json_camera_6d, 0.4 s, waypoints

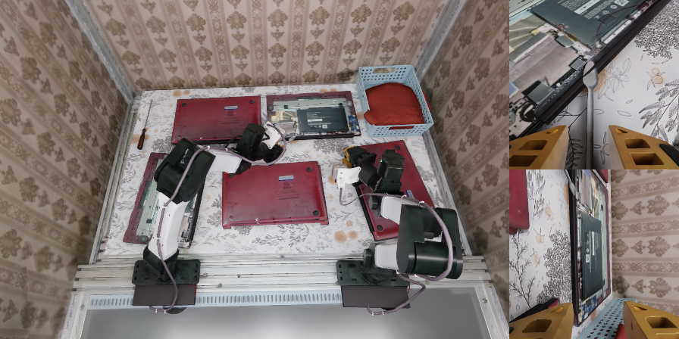R 292 -43 988, -41 -54 73, -5 -79 -61, 31. L 88 -85 1120, 66 -22 72, 66 64 -40, 27. Camera 976, -5 -49 -87
{"right": {"position": [0.292, -0.043, 0.988], "rotation": [-0.911, 0.286, -0.296, -0.049, -0.789, -0.612], "gripper": 0.031}, "left": {"position": [0.088, -0.085, 1.120], "rotation": [0.370, -0.737, -0.566, 0.657, 0.638, -0.402], "gripper": 0.027}}

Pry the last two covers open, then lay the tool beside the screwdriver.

{"right": {"position": [0.292, -0.043, 0.988], "rotation": [-0.911, 0.286, -0.296, -0.049, -0.789, -0.612], "gripper": 0.032}, "left": {"position": [0.099, -0.081, 1.151], "rotation": [0.369, -0.731, -0.574, 0.658, 0.642, -0.394], "gripper": 0.026}}
